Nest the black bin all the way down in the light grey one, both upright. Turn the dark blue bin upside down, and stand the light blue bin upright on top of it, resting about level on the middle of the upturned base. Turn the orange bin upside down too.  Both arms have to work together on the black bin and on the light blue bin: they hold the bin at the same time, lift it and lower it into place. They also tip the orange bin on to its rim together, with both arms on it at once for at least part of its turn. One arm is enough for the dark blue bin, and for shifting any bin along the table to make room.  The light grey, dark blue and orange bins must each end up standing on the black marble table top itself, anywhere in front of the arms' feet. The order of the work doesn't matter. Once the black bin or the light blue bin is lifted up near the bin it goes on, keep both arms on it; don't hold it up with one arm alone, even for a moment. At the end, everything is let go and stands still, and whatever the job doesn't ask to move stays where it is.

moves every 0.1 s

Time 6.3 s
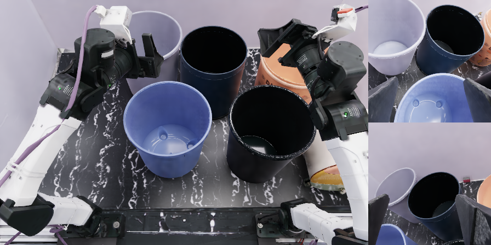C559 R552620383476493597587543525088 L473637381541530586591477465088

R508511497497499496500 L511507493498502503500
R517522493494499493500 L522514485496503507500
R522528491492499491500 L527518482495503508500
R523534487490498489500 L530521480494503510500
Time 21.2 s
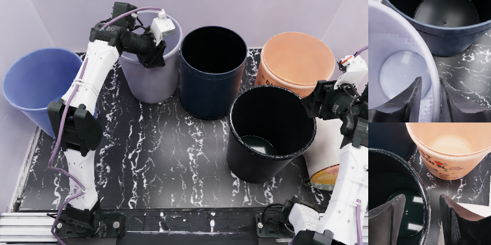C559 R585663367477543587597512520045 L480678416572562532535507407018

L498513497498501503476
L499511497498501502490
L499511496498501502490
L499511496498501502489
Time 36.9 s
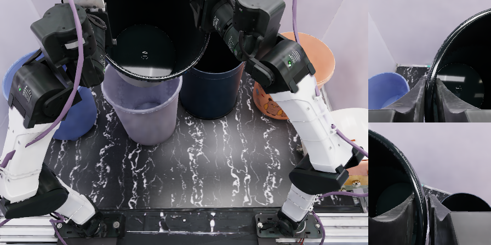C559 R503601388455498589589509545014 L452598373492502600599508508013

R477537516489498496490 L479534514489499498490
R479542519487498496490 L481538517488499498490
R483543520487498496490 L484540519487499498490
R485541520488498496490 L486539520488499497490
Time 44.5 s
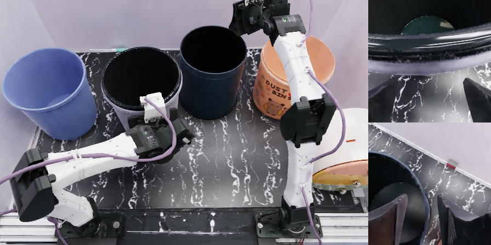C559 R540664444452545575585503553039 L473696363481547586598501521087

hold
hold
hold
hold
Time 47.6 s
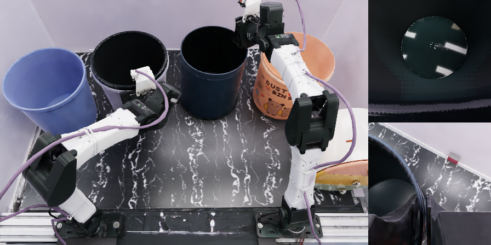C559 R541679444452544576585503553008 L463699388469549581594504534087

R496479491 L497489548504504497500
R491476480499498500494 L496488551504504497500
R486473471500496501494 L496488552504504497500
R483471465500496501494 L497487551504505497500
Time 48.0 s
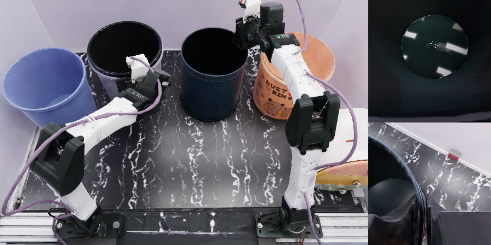C559 R541679441452547574585503552008 L458700400468550581594505534087

R479471456501495501494 L496487551505505497500
R473471451502493502494 L496487551505505497500
R472471453504493503494 L498486547505505497500
R471471454504493504494 L499486545505505497500
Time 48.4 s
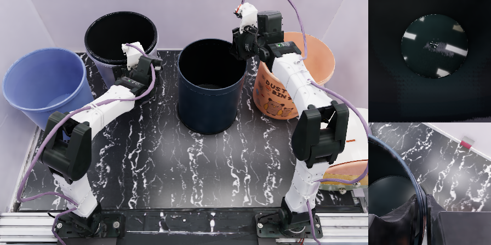C559 R537679428450551571583503556008 L454700413468550580594505534087

R472470456506493504494 L499487541505505497500
R474470461506494505494 L501487537505505497500
R474469459507494505494 L508487514505507497500
R473469459507494506494 L515487491505510497500
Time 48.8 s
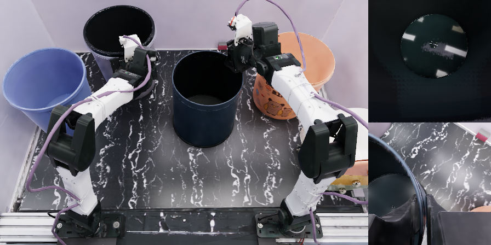C559 R532680415448552567580502560008 L452700419470550581594504533088

R474468461507494506494 L520487476505511497500
R474468460506494507494 L518482468506516496500
R474468460507494507494 L517473470508520494500
R476467463507496507494 L515472474509522493500
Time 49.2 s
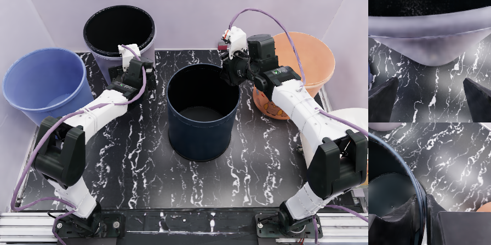C559 R527680402444552564576502565007 L452700409478551583597503523088

R476467460507495507494 L513474475509524493500
R475468460506495508494 L514478475509525494500
R478468464506496508494 L512482477508524495500
R478470462506496508494 L510482475508525495500
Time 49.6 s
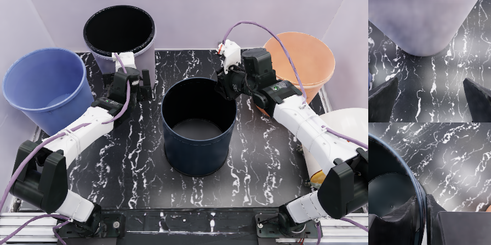C559 R522679389441553561572501569007 L453696400497548588600498505088

R478473462506496508494 L511481473509527494500
R480474468506497509494 L511483475509524495500
R481483472506497509494 L512483470510527495500
R483492477505498508494 L514483466511529495500
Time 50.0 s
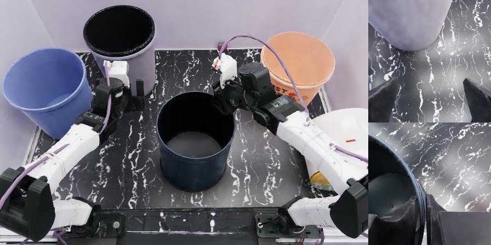C559 R518680377437551559569501572007 L452694391515544589599494486088

R486492487505500508494 L513486459511532495500
R487493494504500506494 L513485455513534495500
R489493500502500505530 L516484454514535494500
R490493503501500504530 L518488452514536495500
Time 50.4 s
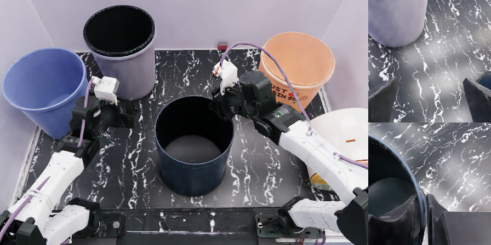C559 R517679374435547560569502572022 L449692378537535586593491464088

R491493503501500504526 L520491465511530497500
R492495502 L521493464510530497500
R493496501 L521497459510531497500
R494498501 L517501465507526498500
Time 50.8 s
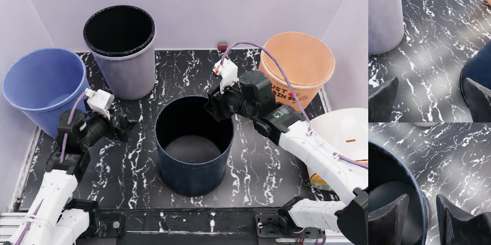C559 R515678374434545561569503572036 L451690369556526579583492444088

R496499501 L517500458509527498500
R498500502 L519497455510530497500
R499500502 L516503461507525498500
L517506456507527498500
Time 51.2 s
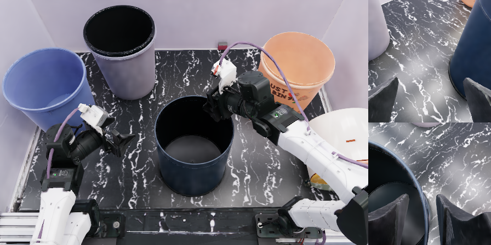C559 R515679375434545560569503573036 L452689359569517570572496430088

R499498501 L520503451509530497500
R500497501 L517506458507526497500
R500481501 L514505469504520498500
R500467501 L515503480502516499500
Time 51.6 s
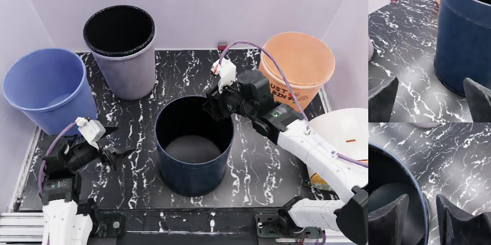C559 R514676375434544561569503573036 L454689350580511559560500420088

R501455500 L511503487501511499500
R503470497 L508503491501508500500
R516487501497499497500 L508507494501509500500
R529501507496498496500 L509511496501510500500
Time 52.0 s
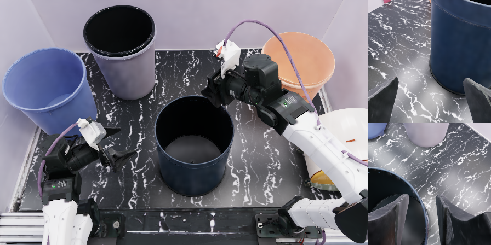C559 R514662377432538562568502573036 L455690349582511555556500417088

R540512511498496496500 L510515499500512499500
R546515513502495498500 L510516502501512499500
R540519507503492499500 L510513502502512499500
R535526495503489499500 L511510501504512500500
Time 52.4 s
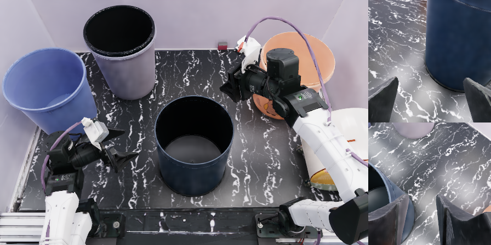C559 R528666382433540562569502573036 L456696351586512550551495414088

R532525489505488499500 L511508501506512500500
R529523485506488500500 L511508500506512500500
R526524479507487500522 L511510499505512499500
R522527474506486500522 L511510498506511499500
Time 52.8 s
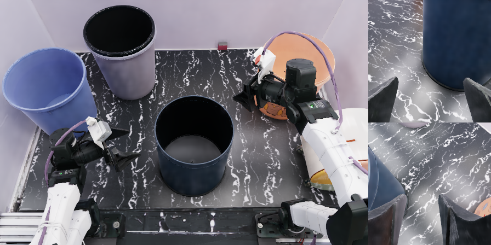C559 R538674380429538559564501577050 L458700352589512544545495411088

R518528472505486500516 L511508498506511499500
R512530467505486501526 L511508497506511500500
R507531464505486501525 L511507498506512500500
R504531462504486502518 L511508497506511499500
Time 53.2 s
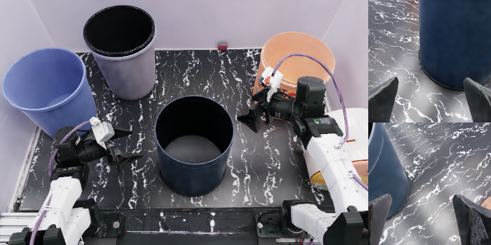C559 R543683371423536552556499583082 L460703353592511538539495408088

R499528459504486502507 L511510496505512499500
R495526458503485503506 L511510495505511499500
R491525457502485503500 L510507495506511499500
R488527457501484504500 L511507495507511499500
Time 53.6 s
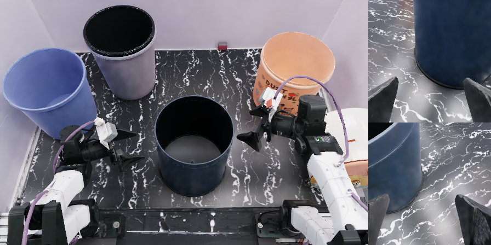C559 R542689361416532544546496589088 L461708354594511533534494406088

R486531458499484505500 L511509495506512499500
R485533459498484506500 L511507495506512499500
R485537466498482508500 L512508495506512499500
R484540472499481511500 L512507495507512499500
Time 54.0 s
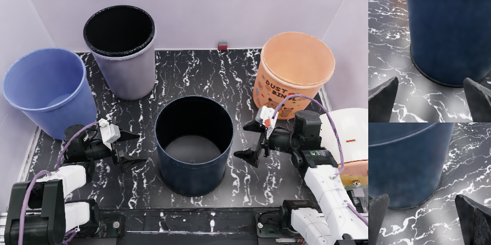C559 R538698351410528534535499594088 L463713354596510527527493404088

R486537479499482511500 L512505495507511499500
R489532491500483512500 L512503496507510499500
R491522501503485512500 L512501497507509499500
R493517506505486513500 L512500497506509499500
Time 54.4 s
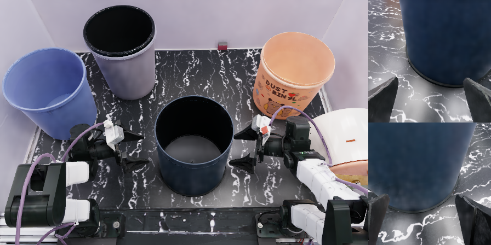C559 R535709351404520519521507598088 L466716354597510522522494403088

R496510501506490510500 L509499497505507499500
R499503501506492509500 L508496497505507499500
R500501500505494507500 L507495498506506499500
R501506500501494506500 L508496498505506499500
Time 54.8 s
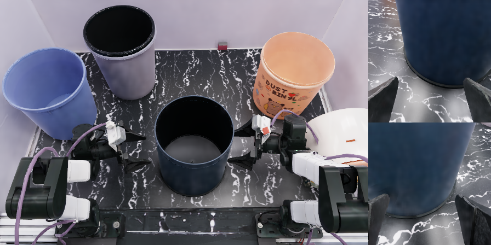C559 R534712354402513514514501599088 L467717354598510520520495402088

R501508498499495505500 L508496498504506499500
R502507498498496505500 L507496498504506499500
R502505499499496505500 L507495499504505499500
R502506500499496505500 L507495499504505499500
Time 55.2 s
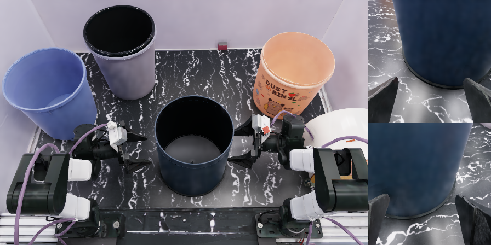C559 R534714356401509511511501599088 L468717354598510518519496402088

R502505499498497504500 L507495500504505499500
R502503497498498503500 L506495500503505499500
R503500495 L505495500503504499500
R503500494 L504494500503504499500
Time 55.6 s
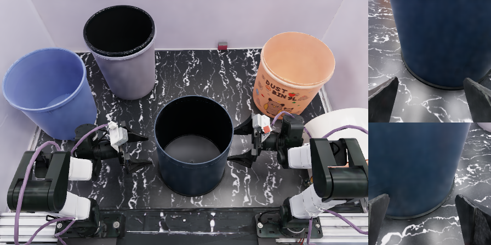C559 R534714357401507509509500600088 L468718354598510518518496402088

R503502494497499501500 L504493500504504499500
R503503493496500501500 L504493500503504499500
R503503493496500501500 L504493500503504499500
R501503493496499501500 L503494500503503499500
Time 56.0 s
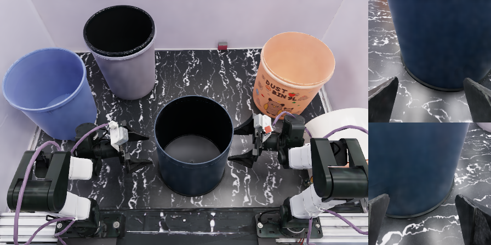C559 R534714357401507510510501600088 L469717354598509516516498401088

R500503494497499500500 L502497500502502499500
R500502496
R500502497
hold
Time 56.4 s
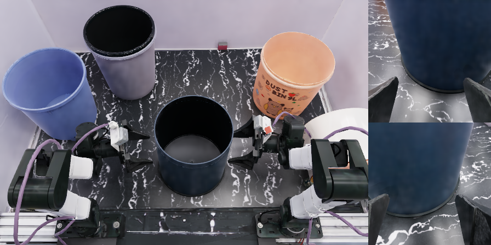C559 R534715355401507509509505599088 L469716355599508514514500401088

hold
R500499502
R500498502
R500498502
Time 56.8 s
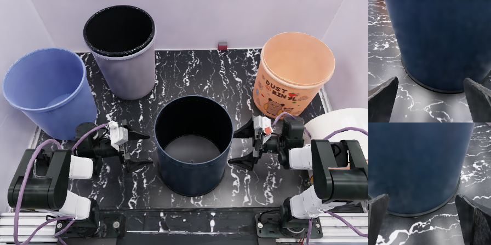C559 R534716355401507508509505600088 L469716355599508514514500401088

R500498502
R500498502
R500498502
R500498502
R500499502
hold
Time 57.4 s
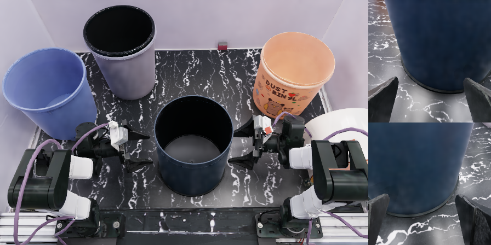C559 R534715355401507508509503600088 L469716354599508514514499401088

hold
hold
R502500486500502500500 L504501489500501501500
R503501473500504499500 L509501480500502501500
R497501472500500500500 L515500479500505501500
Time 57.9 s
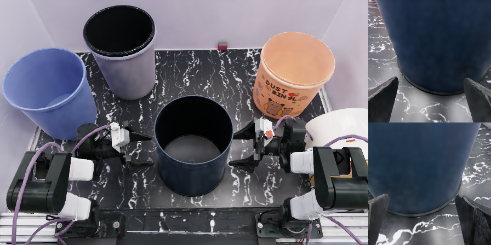C559 R535714351401507509509501600088 L471715352599508511511501401088

R490501480499496500500 L518500484500508500500
R485504491497493500500 L518500493499508500500
R482505492496491500500 L517500498500507500500
R483502495498492500500 L515496502502506500500
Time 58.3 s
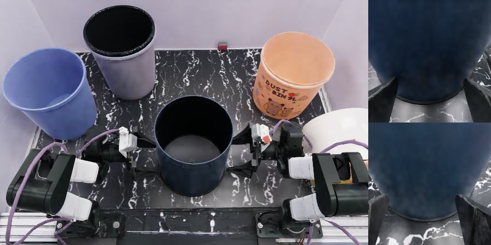C559 R531714347400506503503502600088 L477717346600509501502498400088

R485500499500494500500 L513493506504504499500
R486500497500495500500 L514493504504504499500
R483500494500493500500 L515493500504506499500
R484487494497493501500 L514480499501508497500
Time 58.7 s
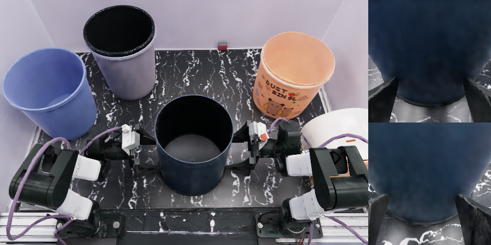C559 R530714349400507503503502600089 L478717349599509504504498400088

R487474496494494501500 L512466498498509496500
R489463498490495502495 L508454500493508495500
R492455498486495502495 L505444500490508494500
R494460497480496502495 L502443500487508494495
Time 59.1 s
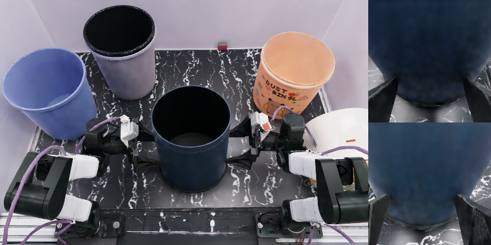C559 R530705351400505504504509600086 L478710351600508505506487401088

R495466496474496502500 L501448499483508494495
R495474494470497502500 L502457498479508495495
R493478494468497502500 L502464496475508496500
R492479495468496502500 L502467497475508497500
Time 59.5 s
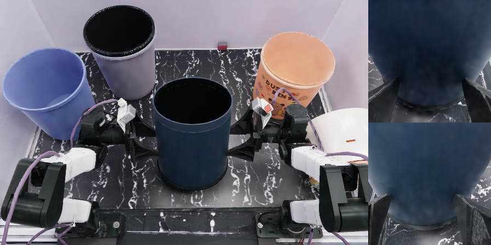C559 R530698353400504505506534594084 L478702353600505503505464407084

R491478496469496502500 L502469499475507498500
R491481497470496502500 L502473499475507498500
R491485496469496501500 L503477498474507498500
R490489496468496501500 L503481498473506498500
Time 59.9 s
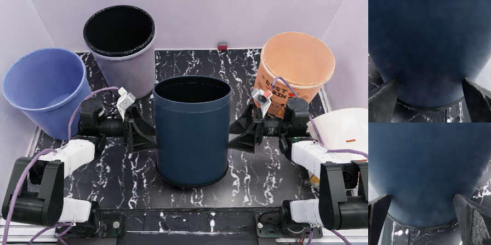C559 R530694355400504506507558581084 L477697354600505501504440420084

R490491496468496501500 L503483498473506498500
R490493496469496501500 L503483499474506499500
R490494496469496501500 L503484500474505499500
R490492495470496501500 L502483500474505499500
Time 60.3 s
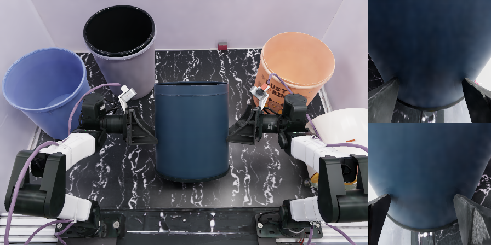C559 R529693356400504507508579561084 L477696354600505499504420440084

R491492495469496502500 L502483499474504499500
R491490493469496502500 L502482498474504499500
R491489493469496502500 L503481498473503499500
R492486493470496502500 L503480497474503499495
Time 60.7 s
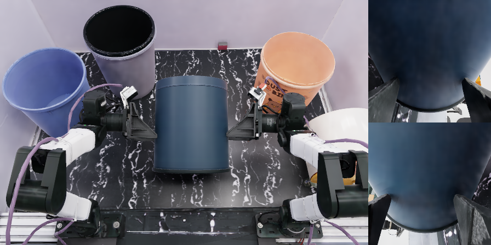C559 R529692356400504508507593536084 L476694354600505499505407465084

R492485492470496502500 L503480497473503499495
R492484491469496502495 L503479496473503499495
R493484490468496501495 L503480495472503499500
R493482489468496501495 L504479494472502499500
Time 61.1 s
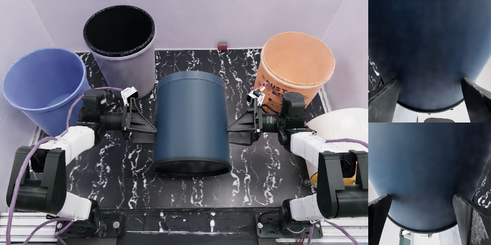C559 R529691355401505509506599509082 L476692353600505499505401492081

R494481488469496501500 L504478493472502500500
R494480487469496502500 L503477494472502500500
R494479487469496502500 L503477494472501500500
R494478488470496502500 L503477494473501501500
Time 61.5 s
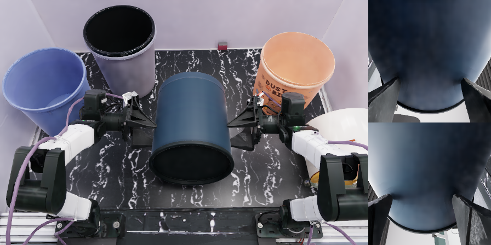C559 R529689354401507509505598479080 L476689352600506498506402521081

R494477489470496502500 L503476494473501501500
R494477490470496501500 L503477495473501501500
R494478490470497501500 L503478495472500501500
R494479491469497501500 L502480496472500501495
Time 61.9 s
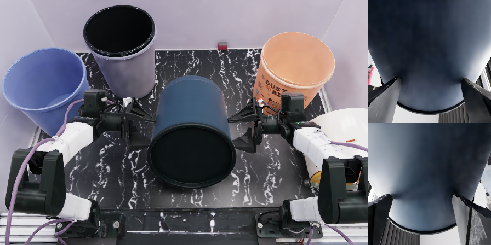C559 R529686353401509508504589454080 L476685352600506497507411546081

R494480491469497501500 L502482497471500502505
R494481494469497500500 L502483499471500502500
R494482496468498500500 L502484499471500502500
R494486496467498500500 L502488499470500502500
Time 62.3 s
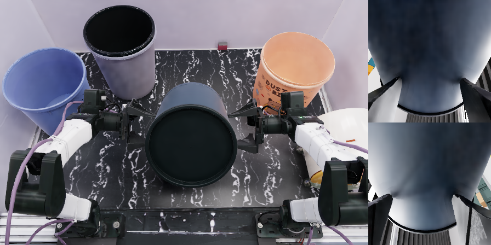C559 R529682353401511507504574433080 L476682352600508497507427568078

R493491497466499499500 L503491499470501502500
R493494499465499498500 L503494501469501502500
R492496502465499498500 L503496503469501502500
R492501503465499497495 L503500502469501502506
